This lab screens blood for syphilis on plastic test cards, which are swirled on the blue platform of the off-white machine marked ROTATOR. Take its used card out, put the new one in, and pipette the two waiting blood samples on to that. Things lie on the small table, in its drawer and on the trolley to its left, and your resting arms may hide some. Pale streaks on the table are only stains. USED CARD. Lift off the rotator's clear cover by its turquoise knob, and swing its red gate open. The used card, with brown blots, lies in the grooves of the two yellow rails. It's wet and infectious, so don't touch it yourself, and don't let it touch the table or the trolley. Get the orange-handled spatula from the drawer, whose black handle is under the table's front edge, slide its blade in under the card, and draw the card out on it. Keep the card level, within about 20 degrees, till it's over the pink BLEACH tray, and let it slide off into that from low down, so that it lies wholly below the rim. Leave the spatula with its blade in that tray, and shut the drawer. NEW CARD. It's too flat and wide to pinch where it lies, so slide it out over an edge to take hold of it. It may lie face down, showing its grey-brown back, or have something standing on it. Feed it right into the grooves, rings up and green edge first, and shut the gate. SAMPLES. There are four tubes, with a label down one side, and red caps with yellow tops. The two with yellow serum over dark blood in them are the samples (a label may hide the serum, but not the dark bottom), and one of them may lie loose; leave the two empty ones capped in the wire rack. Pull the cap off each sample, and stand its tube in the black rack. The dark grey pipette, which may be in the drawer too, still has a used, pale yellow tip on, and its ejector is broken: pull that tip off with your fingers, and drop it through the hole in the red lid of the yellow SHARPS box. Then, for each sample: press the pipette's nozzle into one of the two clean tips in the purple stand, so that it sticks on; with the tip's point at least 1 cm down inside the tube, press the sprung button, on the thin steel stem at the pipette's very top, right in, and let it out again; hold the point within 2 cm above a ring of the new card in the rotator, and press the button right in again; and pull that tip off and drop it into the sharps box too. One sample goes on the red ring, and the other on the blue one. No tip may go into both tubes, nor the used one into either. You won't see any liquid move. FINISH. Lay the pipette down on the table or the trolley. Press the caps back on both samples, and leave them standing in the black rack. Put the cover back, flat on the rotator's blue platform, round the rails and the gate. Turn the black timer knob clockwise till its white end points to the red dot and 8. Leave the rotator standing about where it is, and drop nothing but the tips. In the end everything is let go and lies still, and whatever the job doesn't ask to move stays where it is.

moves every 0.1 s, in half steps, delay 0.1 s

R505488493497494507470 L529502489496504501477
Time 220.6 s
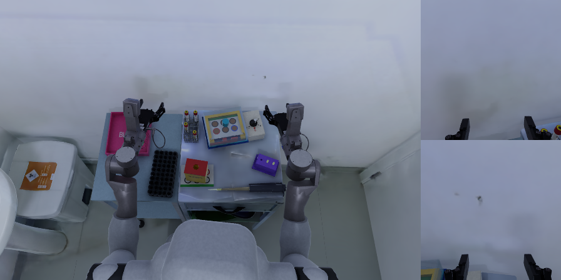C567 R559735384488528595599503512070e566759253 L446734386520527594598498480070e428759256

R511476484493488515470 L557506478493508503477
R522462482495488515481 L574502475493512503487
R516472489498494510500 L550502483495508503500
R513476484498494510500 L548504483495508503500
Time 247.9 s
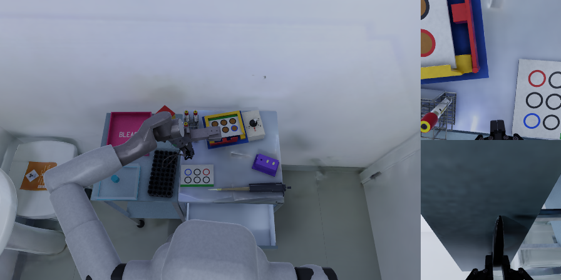C567 R515808261444501583501600499011e575732183 L482772350521598504510502400000e402696301

L514522488496510509500
L507522497499504504500
L504522499
L505520497500502502500
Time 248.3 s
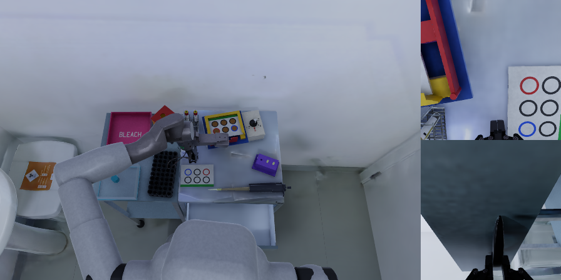C567 R515808261444501583501600499011e575732183 L485776348516599501503500400000e408695304

L503518496e511492506
L503516496500502502500e511490506
L500512502501504504500
L504512501
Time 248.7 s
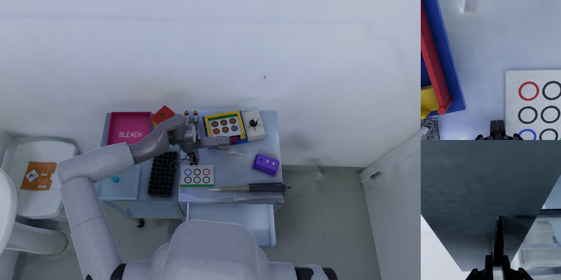C567 R515808261444501583501600499011e575732183 L486780347515599500502500400000e409695305

L502508500
L500504500
hold
hold
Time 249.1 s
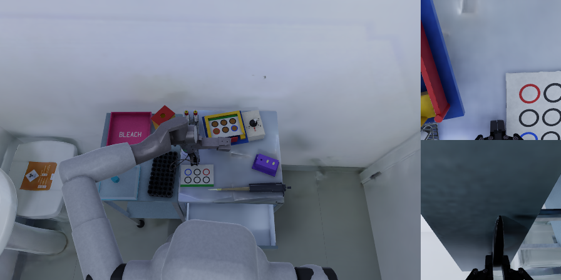C567 R515808261444501583501600499011e575732183 L486781347514599500501500400000e410695305

L498516502
L496530501498500502500
L494528499
L496516497
L499506485
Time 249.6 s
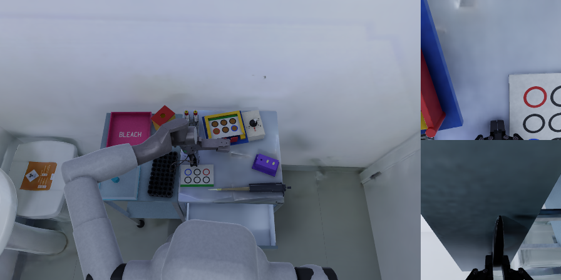C567 R515808261444501583501600499011e575732183 L485785348514599499501499400000e410697305

L499504471
L500504455
L500504447
L501504443
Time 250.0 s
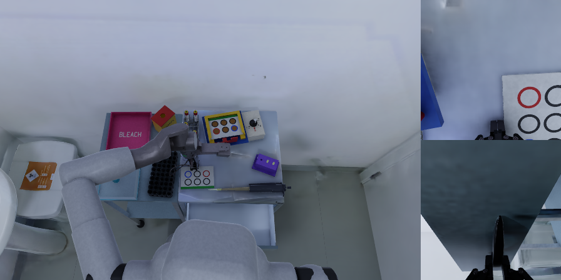C567 R515808261444501583501600499011e575732183 L485785343513599501501501400000e408698304

L501504443e481498490
L500504445e485496493
L496504456
L497504463
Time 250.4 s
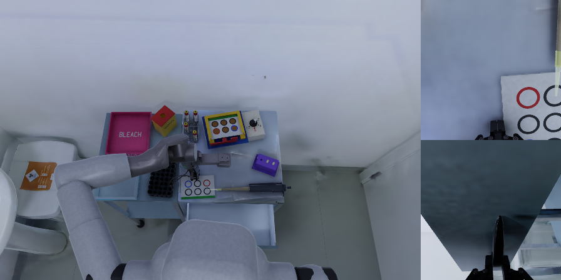C567 R515808261444501583501600499011e575732183 L486785334514599501501500400000e405699302

L499504475
L498504477
L498504477e496488499
L499504475e498484502
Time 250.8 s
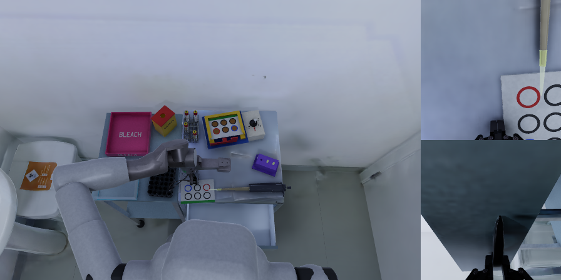C567 R515808261444501583501600499011e575732183 L486785330514599501501500400000e404699302

L495504481
L496504479
L496504477
L497504481
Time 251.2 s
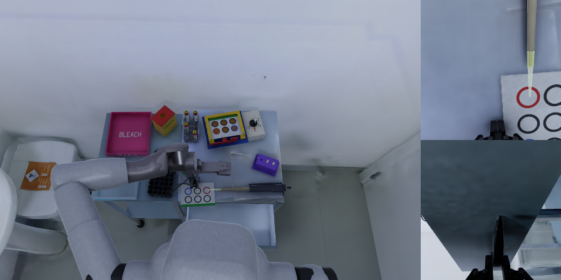C567 R515808261444501583501600499011e575732183 L486785327514599501501501400000e403697302

L498504487e502484502
L498504491e501482504
L495504495
L495504495
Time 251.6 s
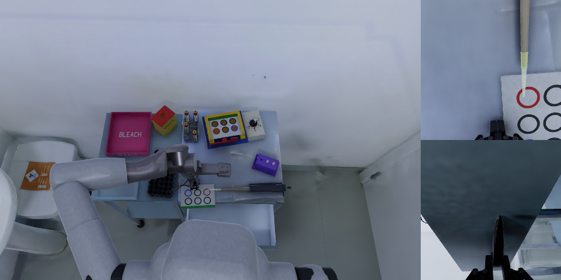C567 R515808261444501583501600499011e575732183 L486785325514599500501500400000e403696302

L495504495
L495504495
L497504495
L497504495
L496484499
L495464505
L517448530505486495500
L534446545508472489500
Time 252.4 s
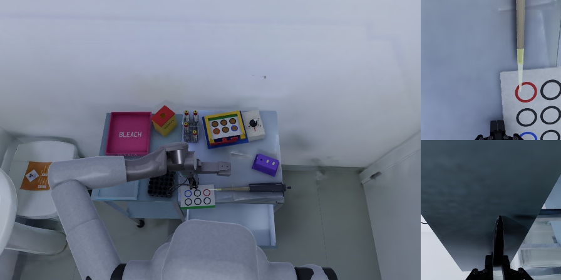C567 R515808261444501583501600499011e575732183 L486781326514599500503499400000e404693302

L546452547507468485500e515476509
L544454555510468488500
L542456557512468488500
L548458550511466486500
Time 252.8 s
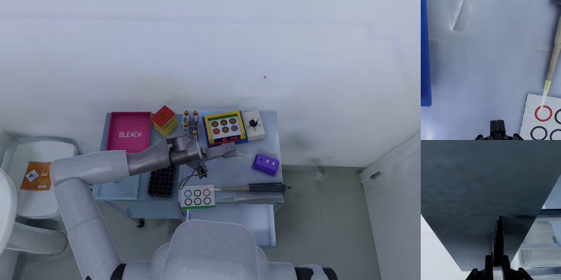C567 R515808261444501583501600499011e575732183 L494772336522597510527504404000e406692304

L546462547509468485500
L548462548509470485500e526474513
L531474532506480489500e519454510
L522474537509482494500
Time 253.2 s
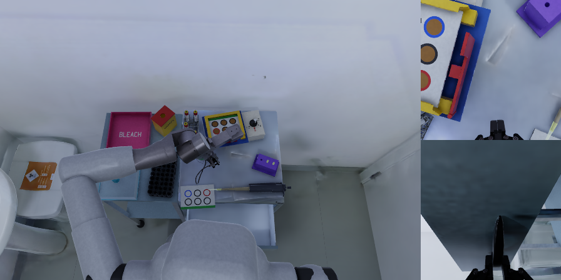C567 R515808261444501583501600499011e575732183 L504765345529593521548505413000e411692306

L530470544508474489500
L528476534508482491500
L528474536506482489500e521478508
L534468545507474485500e527480509
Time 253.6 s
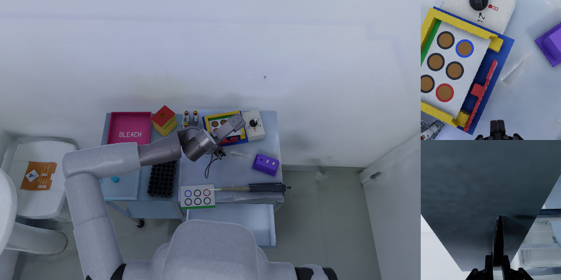C567 R515808261444501583501600499011e575732183 L509760352531590530561505421000e415688308

L523472541508480491500
L523478531505486493500
L524476533506484491500
L523478529504484491500
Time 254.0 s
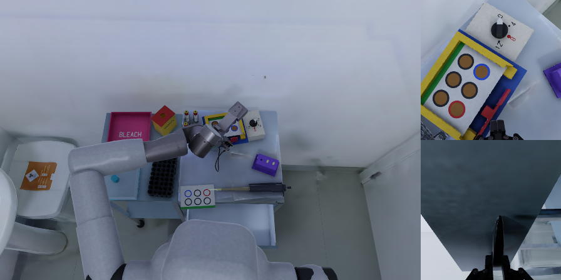C567 R515808261444501583501600499011e575732183 L514755360532586539573504431000e419686309

L520484522503488493500
L515488517503492494500
L512496512501494496500
L510502512501494496500e510522502
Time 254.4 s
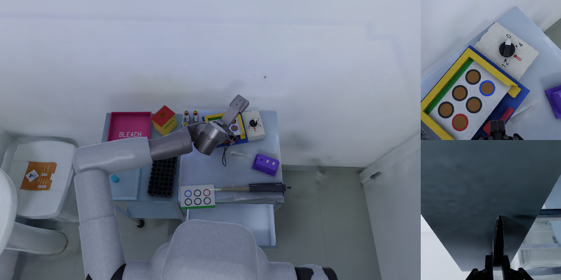C567 R515808261444501583501600499011e575732183 L518752365533584544578502438000e422687310

L510504510501494496500e508526501
L511504508501494496500
L510502510501492496500
L510504510501492496500
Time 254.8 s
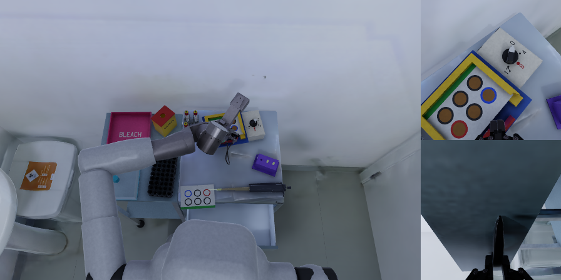C567 R515808261444501583501600499011e575732183 L519753367532583546581501442000e424690310

L507502505
hold
hold
hold
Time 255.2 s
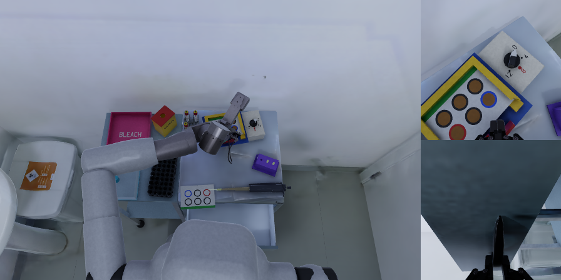C567 R515808261444501583501600499011e575732183 L520754368532582547583500444000e425691311

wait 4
L502514500
L502528500
L500536498
L500538498
L506524469
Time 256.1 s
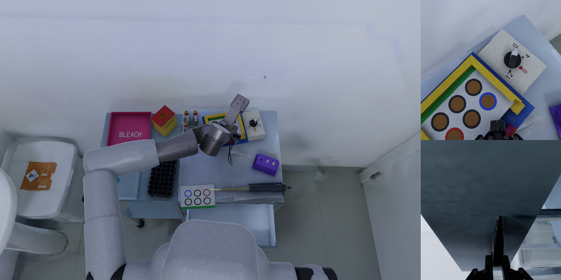C567 R515808261444501583501600499011e575732183 L521758368533582548583500444000e426693311

L509510441
L508504426
L498502426e481524494
L485502428e471524490
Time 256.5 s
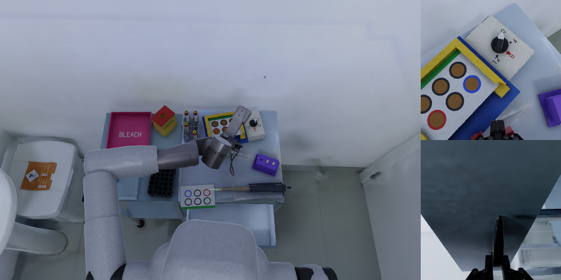C567 R515808261444501583501600499011e575732183 L522760358532582548583501444000e424695310

L479504431
L467502439
L458502441
L446504451
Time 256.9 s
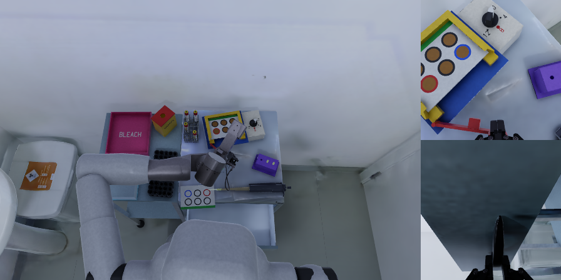C567 R515808261444501583501600499011e575732183 L517760345532582548583500444000e417698308

L439506458
L432504471e436482472
L431504479e433478467
L427500496
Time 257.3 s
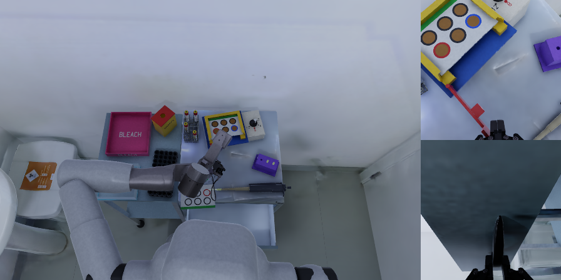C567 R515808261444501583501600499011e575732183 L504760338533582547583499444000e405697303

L428500505
L434500514
L446502518
L456502518
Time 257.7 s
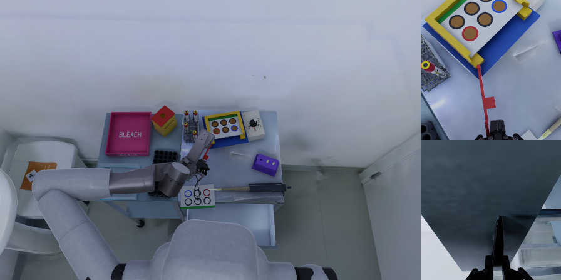C567 R515808261444501583501600499011e575732183 L492760339533582547582500443000e394694295

L473500511
L481500513
L483500515
L481500517
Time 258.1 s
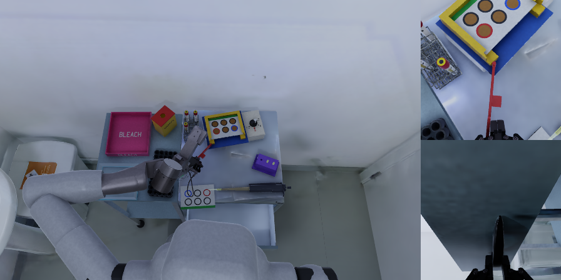C567 R515808261444501583501600499011e575732183 L487760342533582547582499443000e390694292

L483500513
L486500512
L486500512
L486500512
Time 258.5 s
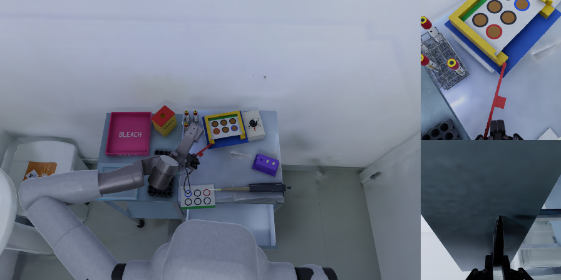C567 R515808261444501583501600499011e575732183 L484760344533582547582499443000e388693290

L486500512
L490500508
L495500503
hold
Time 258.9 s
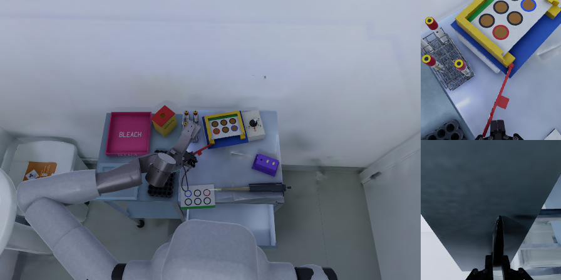C567 R515808261444501583501600499011e575732183 L482760346533582547583500444000e387693289

hold
L503466486498508498538
L508430471497514495538
L516444456497522493529
L521482441494530491509
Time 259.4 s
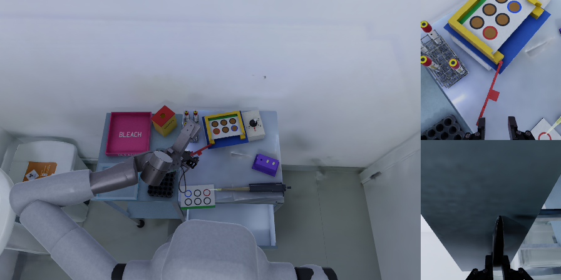C567 R515808261444501583501600499011e575732183 L483753341538582542578496438033e385690287

L513502456493522495500
L508514457493520495500
L515526444491526492500
L510526449491520496500
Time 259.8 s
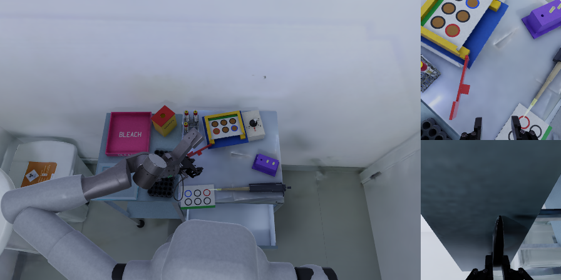C567 R515808261444501583501600499011e575732183 L487753331549582531564490424037e381691282

L510530449493520497500
L513536441493524495500e491526484
L510540439489522496500e493524484
L511536441491522494500
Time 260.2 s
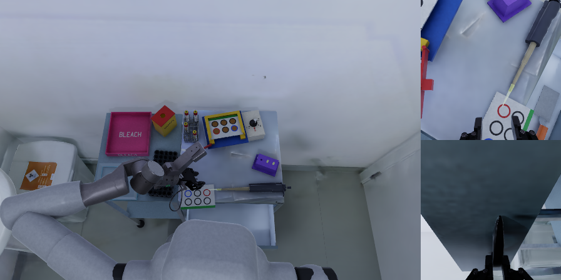C567 R515808261444501583501600499011e575732183 L490760320556581518550484415037e379694279

L510536439491524494500
L509540430489524496500
L509538432493522495500
L509538430493522495500
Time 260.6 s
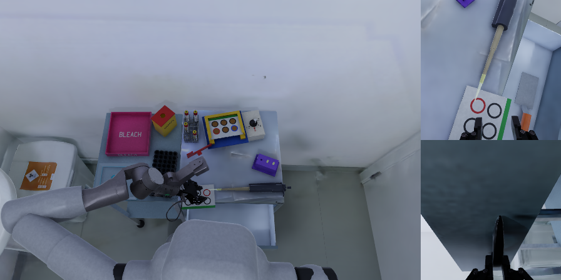C567 R515808261444501583501600499011e575732183 L492767308561579504534478409037e379697277

L508538428493522495500
L505526452494514497500
L503528452496514497500
L505536444499520496500
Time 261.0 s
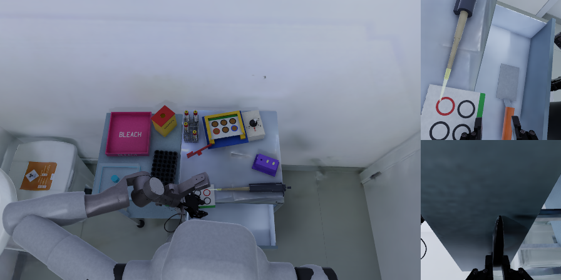C567 R515808261444501583501600499011e575732183 L494773297563577493521475405037e378699276

L503542429495524495500
L503530452497516495500e499520494
L498542467500512498500e501524494
L497552471505514497500
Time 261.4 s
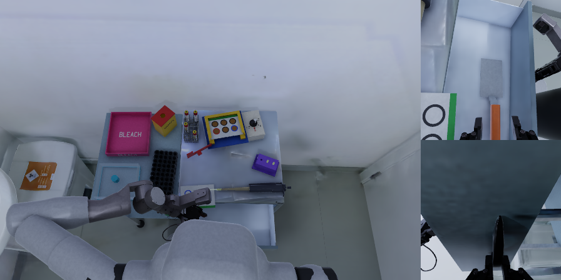C567 R515808261444501583501600499011e575732183 L494780287564575485506475403037e379702276

L494556466502514498500
L495544473500510498500
L499536484
L504532491500502500500
